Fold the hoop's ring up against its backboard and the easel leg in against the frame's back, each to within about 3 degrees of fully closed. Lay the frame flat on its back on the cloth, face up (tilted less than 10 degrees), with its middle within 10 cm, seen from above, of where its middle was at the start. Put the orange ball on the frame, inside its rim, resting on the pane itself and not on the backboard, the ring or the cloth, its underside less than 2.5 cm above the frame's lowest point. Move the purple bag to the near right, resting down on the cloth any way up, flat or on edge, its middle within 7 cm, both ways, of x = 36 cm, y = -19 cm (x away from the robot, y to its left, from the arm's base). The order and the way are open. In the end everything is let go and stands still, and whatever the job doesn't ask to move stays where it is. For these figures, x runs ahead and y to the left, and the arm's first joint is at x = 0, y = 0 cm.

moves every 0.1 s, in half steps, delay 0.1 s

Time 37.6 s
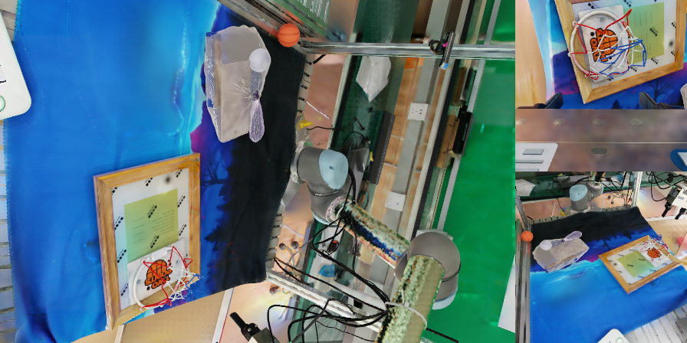C644 R618615106511593535475537410091

R484502652493526505500
R490504678492532506500
R500506697492534506500
R514508715492538506500
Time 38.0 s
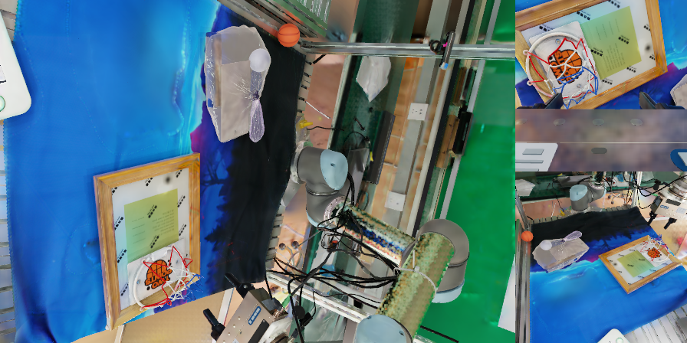C644 R616617142514595527455531416091

R532508727492540508500
R555510735493544509500
R578514736494544511500
R600518733494546511500
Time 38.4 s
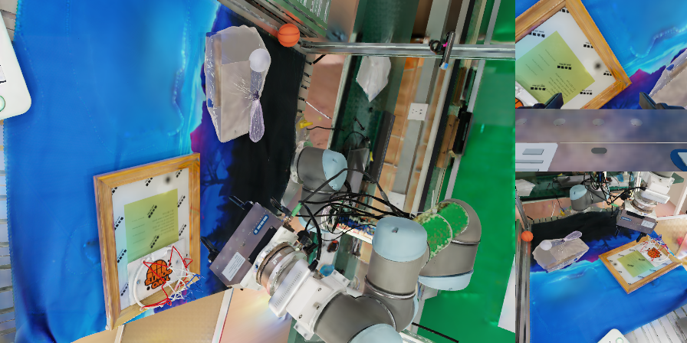C644 R625619179515597520435525428091

R620520725495546513500
R641520712496548512500
R660522695497548514500
R674526676499548513500
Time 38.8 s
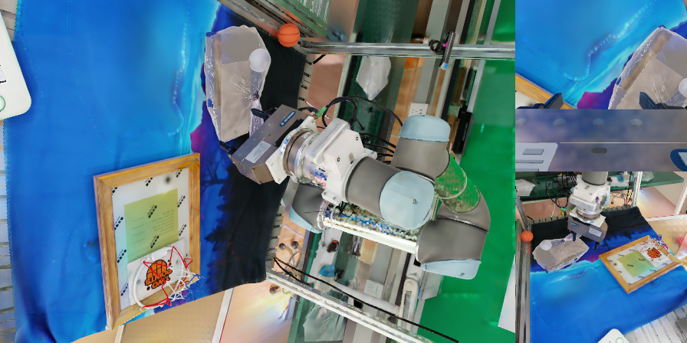C644 R649623218513598513415518450091

R682528654502548514500
R687530630503546512500
R688530607505544511500
R683530586505542511500
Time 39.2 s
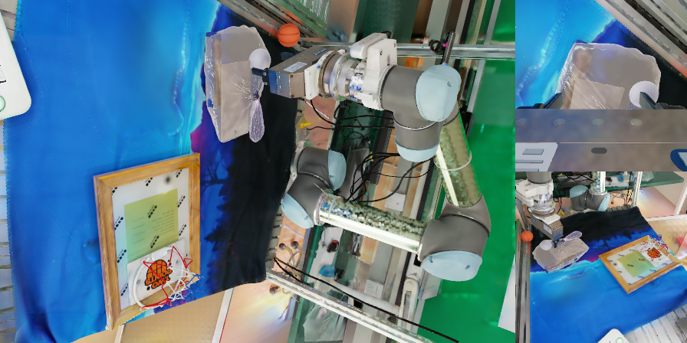C644 R683629244508599511403511478091

R677530565506540510500
R665530548506538508500
R652530532508534508500
R637526521507532506500
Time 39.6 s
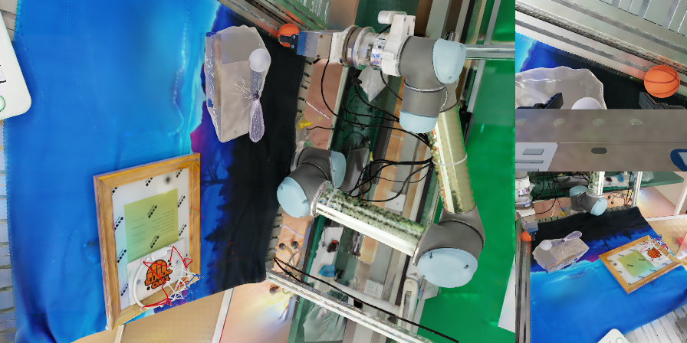C644 R716635254505599513400505505091

R619524509507528506500
R599520504506524504500
R578518500505518502500
R556512498503514501500
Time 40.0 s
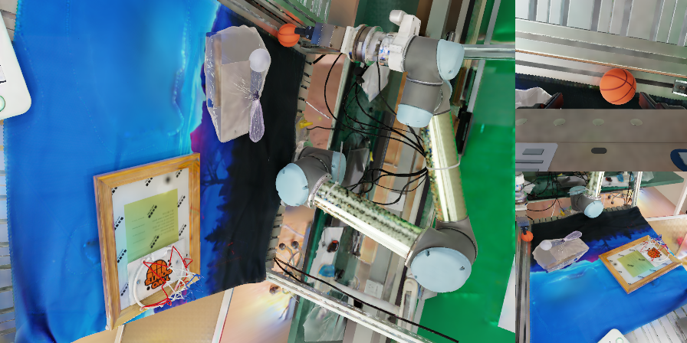C644 R734639255505599516402502519091

R532508499503508501500
R513502499
hold
hold
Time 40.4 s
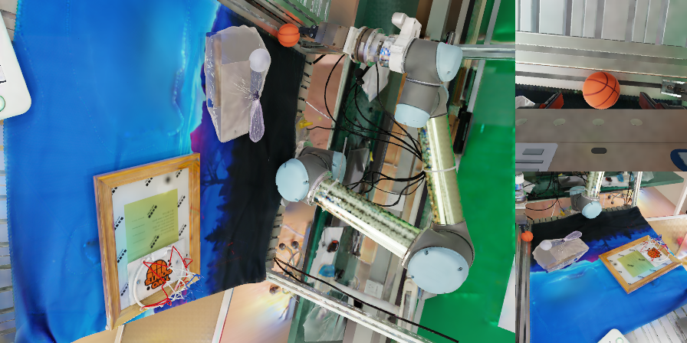C644 R737639255505598517402502522091

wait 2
R498512496
R499522492
R495532489
R495530489
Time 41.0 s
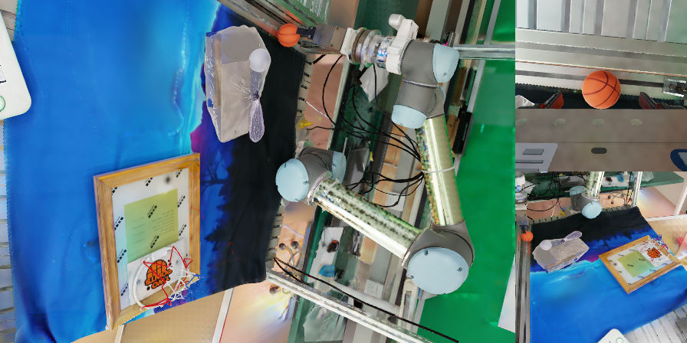C644 R737642253505598517402502522091

R498530494
R500532500
R501534502
R501528502
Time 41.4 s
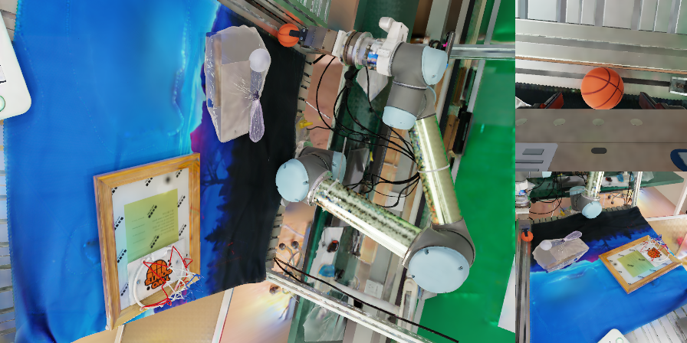C644 R736648253505598517402501521091

R502526504
R502528506
R502534506
R502528504
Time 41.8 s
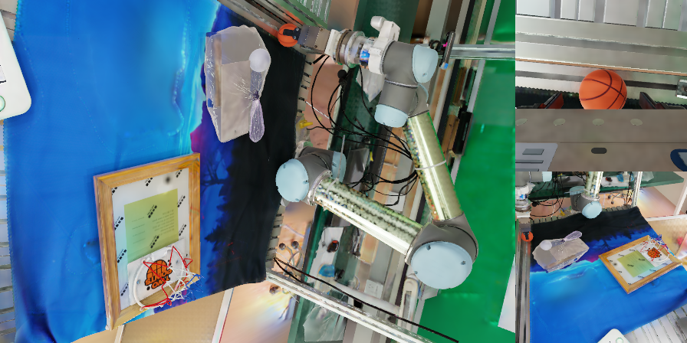C644 R736653253505598517402501521091

R502526504
R502528506
R502526504
R502520504
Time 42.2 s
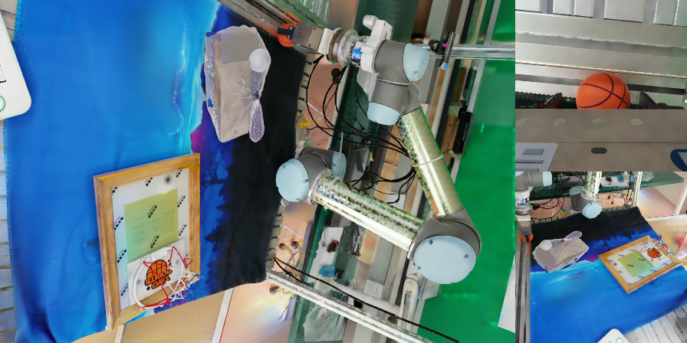C644 R736658254505598517402501521091

R501514502
R501510502498500501464
R503506501498500501464
R503502501498500501477
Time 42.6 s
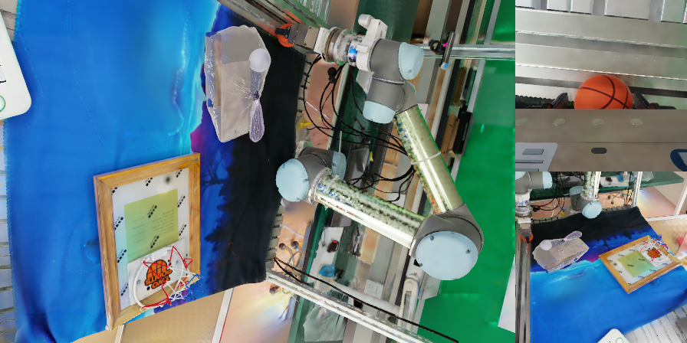C644 R737660254505599516402501521062

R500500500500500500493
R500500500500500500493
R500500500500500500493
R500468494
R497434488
